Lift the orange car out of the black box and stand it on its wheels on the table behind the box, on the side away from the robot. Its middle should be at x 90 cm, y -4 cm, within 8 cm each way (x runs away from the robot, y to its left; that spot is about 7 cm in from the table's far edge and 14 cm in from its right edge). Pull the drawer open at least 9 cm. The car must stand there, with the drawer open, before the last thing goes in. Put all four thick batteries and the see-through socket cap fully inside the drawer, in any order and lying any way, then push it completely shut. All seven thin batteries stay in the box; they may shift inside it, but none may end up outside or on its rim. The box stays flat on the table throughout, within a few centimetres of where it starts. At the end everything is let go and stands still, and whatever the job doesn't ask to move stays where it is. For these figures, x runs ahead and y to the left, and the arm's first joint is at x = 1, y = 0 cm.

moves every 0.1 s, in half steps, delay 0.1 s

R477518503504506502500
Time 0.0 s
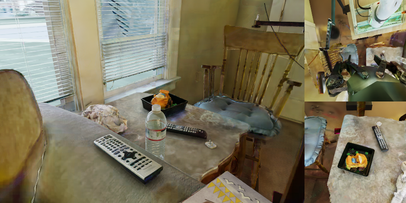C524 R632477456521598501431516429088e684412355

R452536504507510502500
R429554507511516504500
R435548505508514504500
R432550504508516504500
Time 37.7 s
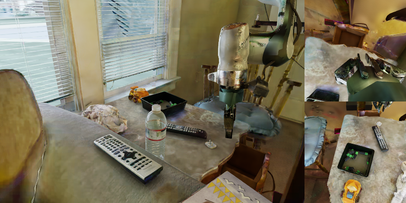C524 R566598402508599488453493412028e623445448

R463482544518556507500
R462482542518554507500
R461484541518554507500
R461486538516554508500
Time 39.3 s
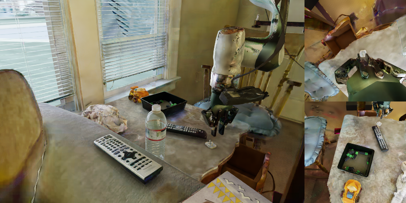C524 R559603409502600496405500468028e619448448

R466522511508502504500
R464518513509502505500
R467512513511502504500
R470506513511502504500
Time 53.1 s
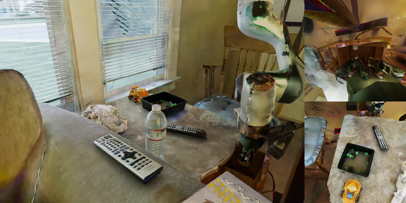C524 R587626400519596519434527430024e604465445

R478334557508494494500
R476344577507494492500
R474374588507496492500
R473402586505498494500
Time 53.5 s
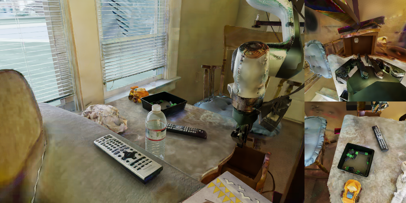C524 R579606405519596520434528431024e610447442

R471426580504500492500
R488450553501500492500
R478466553499500493500
R471476558499502493500
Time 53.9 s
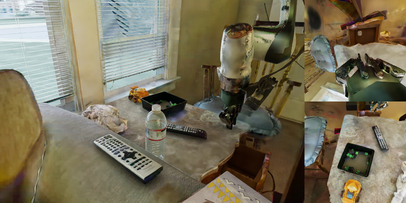C524 R572596417520596522432530433024e616438440

R460480569499504493500
R471484558499502493500
R471486560501502492500
R469492562500504490500
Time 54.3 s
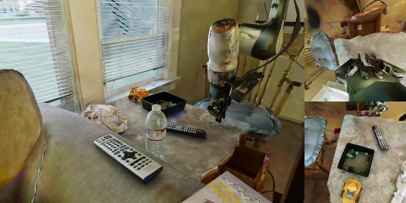C524 R564594424519596522430529435024e617438440

R463494569499504488500
R475498552499504488500
R473500554497504490500
R470502556497504490500
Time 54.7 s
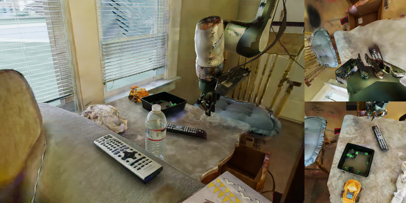C524 R556593434520595523428530437024e616440441

R463500567496504488500
R475502552496504488500
R472502555496504488500
R468502557496504488500
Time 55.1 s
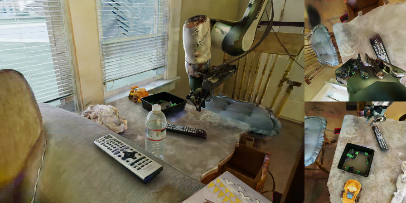C524 R550592442521595522426530440024e616443443

R459502565497504487500
R471502548499502488500
R467502548497504490500
R466502551496504488500
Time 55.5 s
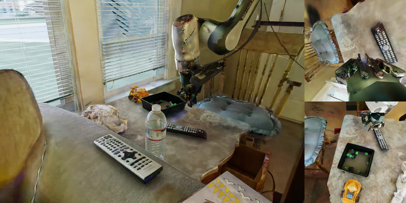C524 R543592451522595522424531442024e614447445

R458500563497506487500
R471502550496504488500
R466502551496504488500
R465504553496504488500
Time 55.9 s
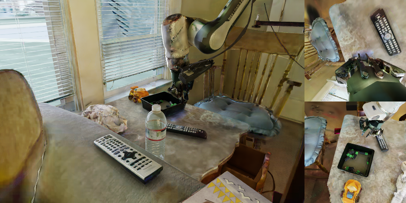C524 R534592461523595522422532445024e611453445

R458502563496504488500
R468502547496504488500
R465504550496504488500
R463504554495504486500
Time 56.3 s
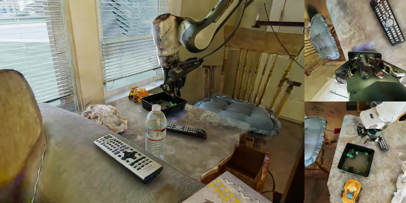C524 R527591469524594522421532448024e608459445

R455504563493506488500
R468504547494504489500
R481528540493504491500
R493546533491504489500
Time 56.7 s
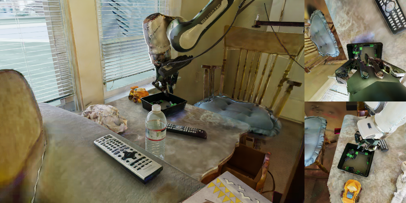C524 R520591477526594522420533451024e604465444

R500554530493504488500
R503544520491502489500
R511538507493500491500
R516532501493500491500
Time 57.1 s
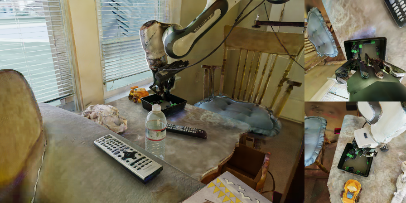C524 R518599481527594521419534452024e601473444

R522526498494498489500
R523522500495498491500
R521520501495498491500
R518518501497496492500
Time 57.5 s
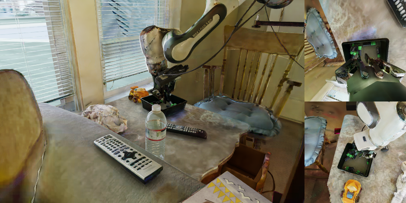C524 R519602481528594520419534453024e600476443

R517518502495496494500
R517518502495496494500
R515516503496496495500
R514510505496496495500
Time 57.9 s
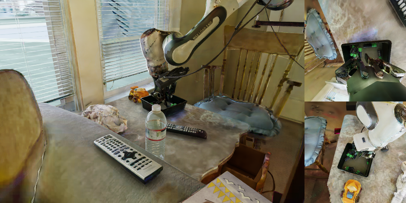C524 R521605481529594519419534453024e600477443

R511506504496496495500
R509502505498496494500
R509502505498496494500
R510502503498496494500
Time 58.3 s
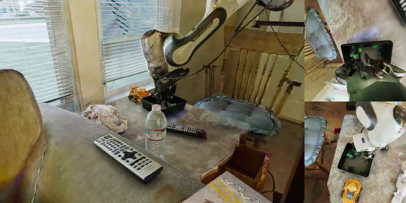C524 R521606481529594519419535452024e600478443

R510502503496496495500
R508500501
R507498499
R506498498
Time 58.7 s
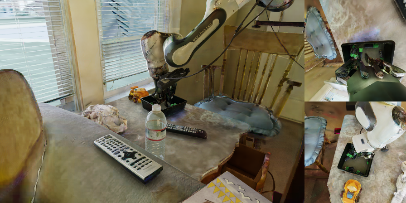C524 R522606482530594519421535450024e600478443

R505498496
R502498493
R501498494
R499498496
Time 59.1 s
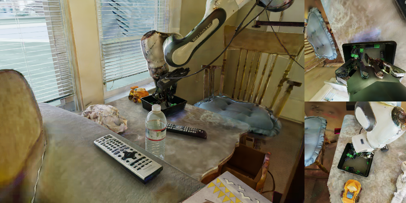C524 R522606481530593519421536450024e600478443

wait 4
R500502500
R500506503
R501510502
R502516503
R504520505
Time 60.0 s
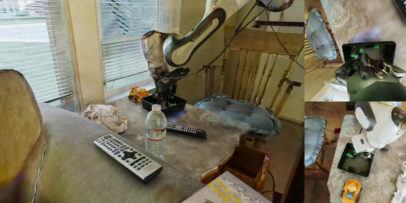C524 R522606481531593518421536450024e600479443

R504522505
R503522508
R505522509
R505520509
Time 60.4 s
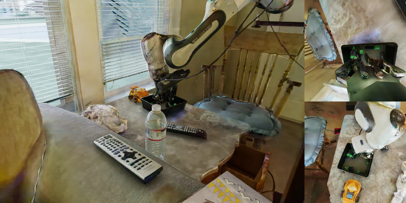C524 R523609481531594517421535450024e600480443

R504522512
R503518510
R500514510
R499510511
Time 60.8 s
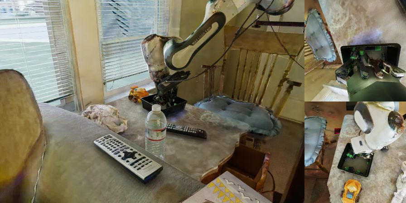C524 R524610481531593517421535451024e600481443

R499508511
R497508510
R497508510
R495508506
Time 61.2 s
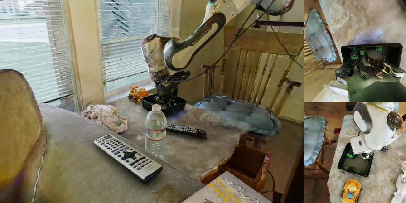C524 R524610481532593517421536451024e600482444

R496506505
R497502502
hold
hold
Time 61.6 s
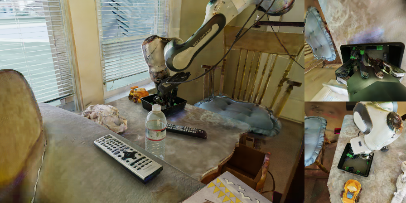C524 R524611482530594518421535450024e600482444

hold
R500502500500502500476
R500504500500502500476
R500504500500502500479
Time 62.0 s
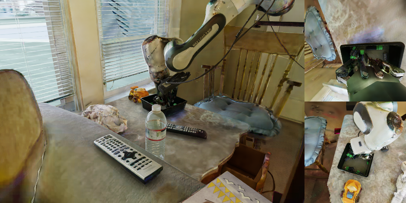C524 R523611482530594518421535450017e600482443

R500502497500502500486
R500498497500502500486
R499492496500502500486
R491472492
R486452488
R481406492
R479362496
